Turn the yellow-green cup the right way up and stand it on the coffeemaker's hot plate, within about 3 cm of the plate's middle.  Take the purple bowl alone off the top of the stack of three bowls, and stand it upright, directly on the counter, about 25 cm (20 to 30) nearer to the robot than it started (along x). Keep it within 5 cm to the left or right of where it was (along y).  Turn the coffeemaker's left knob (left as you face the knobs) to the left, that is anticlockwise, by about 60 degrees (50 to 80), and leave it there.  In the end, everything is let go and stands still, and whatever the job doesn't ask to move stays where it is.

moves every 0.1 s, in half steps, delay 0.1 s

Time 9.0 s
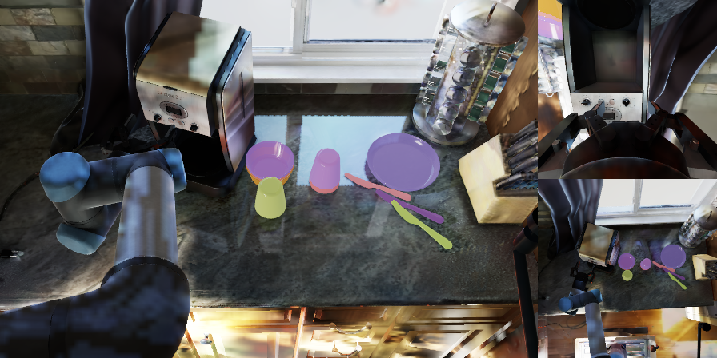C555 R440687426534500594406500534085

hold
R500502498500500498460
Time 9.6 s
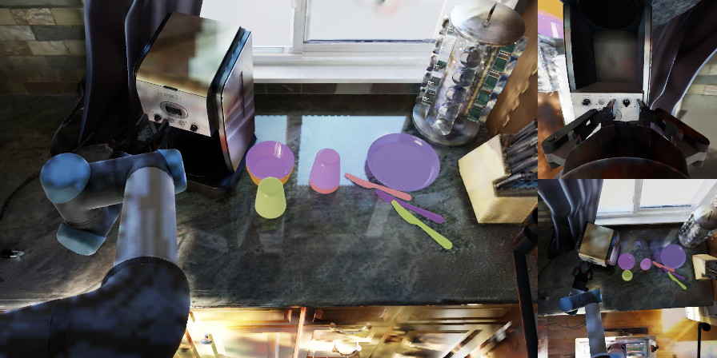C555 R440687426534500594406501534029

R500498500500500498471
R498498500486500463485
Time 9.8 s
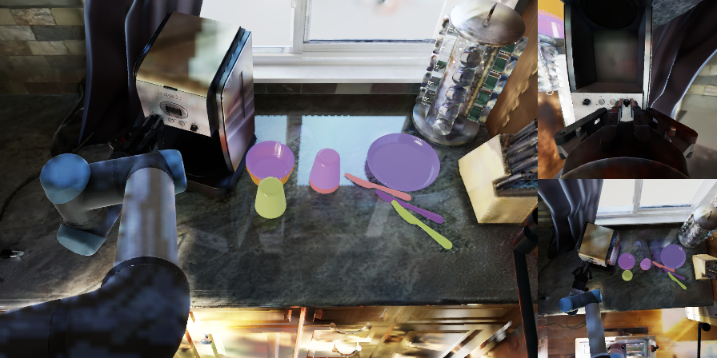C555 R440687426534500594406502534009

R500498500473500426491
R500498500459500388491
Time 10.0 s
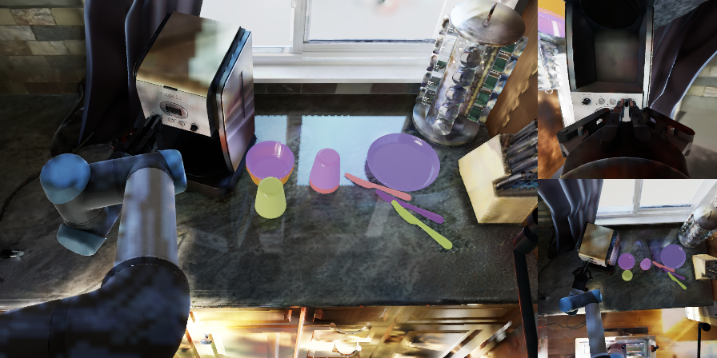C555 R440687426534500594406510534009

R500498500451500363491
R498498500446500349491
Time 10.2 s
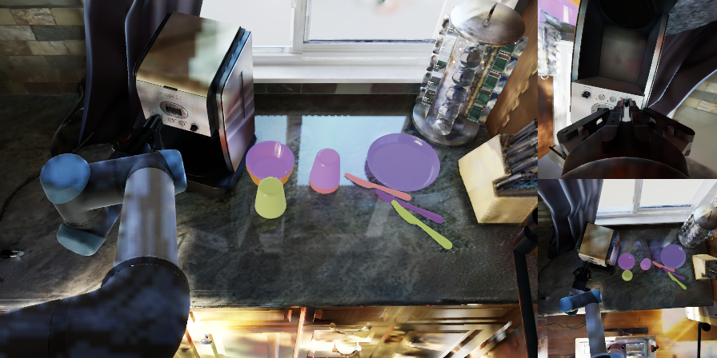C555 R440687426534500594412536532009

R498498500444498343491
R498498500456498379491
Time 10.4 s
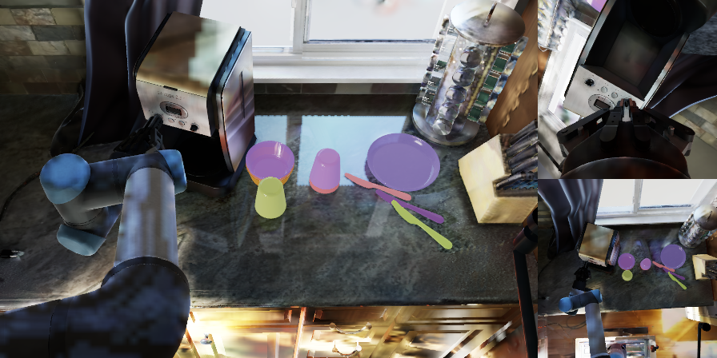C555 R440687426534500594429565526009

R498498500471498418491
R498498500483500453491
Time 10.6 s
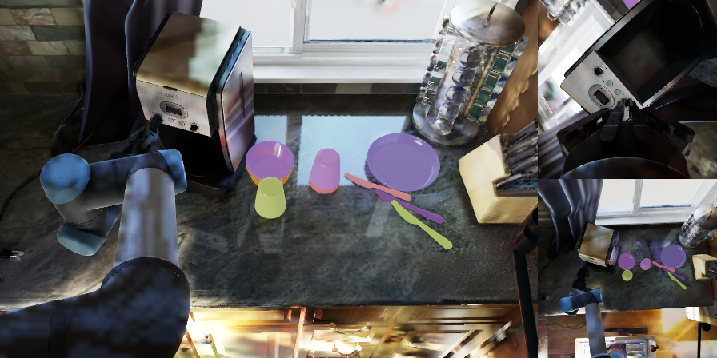C555 R441687426534500594449584519009

R498498500490500477491
R498500500495500490491
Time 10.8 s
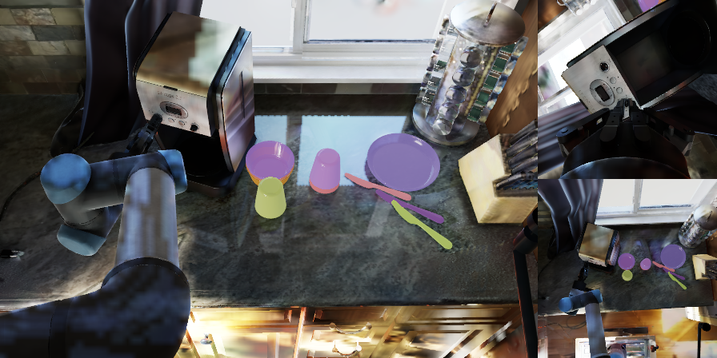C555 R441687426534500594456588516009

hold
hold
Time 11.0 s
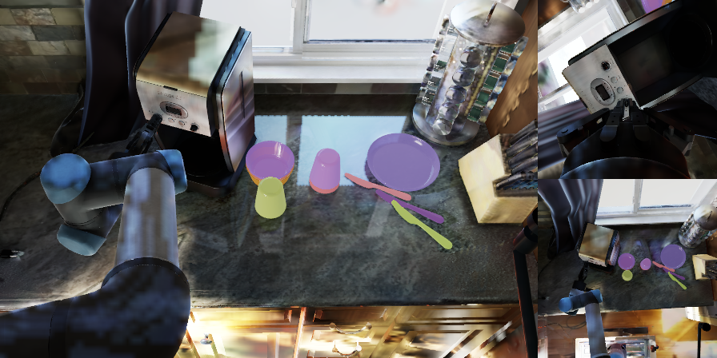C555 R441687426534500594457589515009

hold
R498500500500500500540
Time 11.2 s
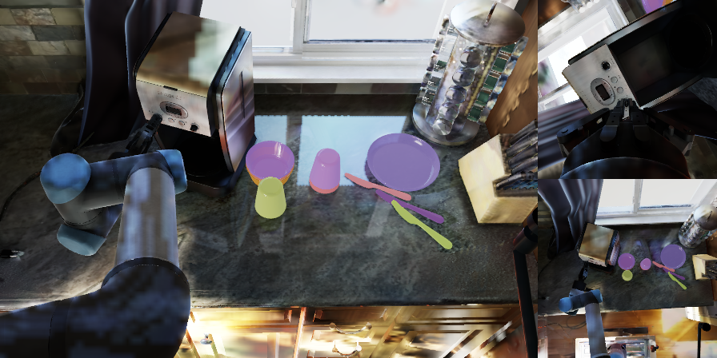C555 R441687426534500594457589515009

R498500500500500498540
R496492494495500484540
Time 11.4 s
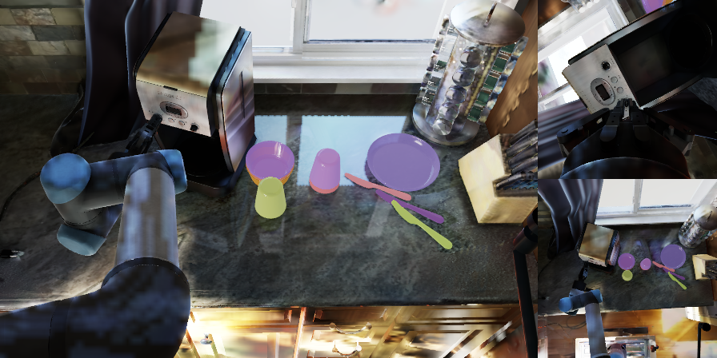C555 R441687426534500594457589515009

R493484488488500469540
R491478483483500455540
